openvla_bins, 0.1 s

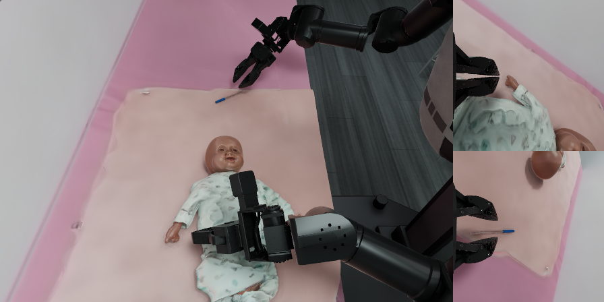R 44 -257 1236, -66 71 24, -51 -66 55, 35. L -76 202 786, -67 17 72, 73 -5 68, 0. Camera 855, -1 -64 -77

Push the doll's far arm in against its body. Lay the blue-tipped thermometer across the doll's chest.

126 129 129 128 128 128 93 117 127 138 121 131 134 0
